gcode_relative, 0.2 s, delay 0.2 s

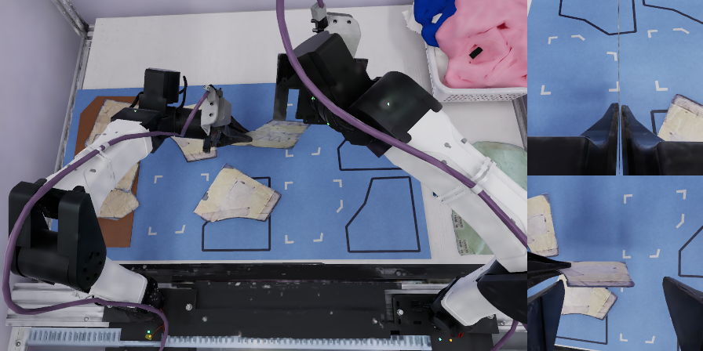R 344 -21 268, 69 21 -69, 7 -97 -23, 88. L 337 96 144, 3 -95 -30, -100 -1 -8, 2. Camera 4 6 849, 33 7 -94, 3 -100 -7

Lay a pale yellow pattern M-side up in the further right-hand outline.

T1 G91 G1 X9.2 Y4.0 Z-0.7 A0.4 B-6.7 C-3.6 S88.6
T2 G91 G1 X5.4 Y0.5 Z4.3 A-0.5 B7.9 C1.0 S0.0
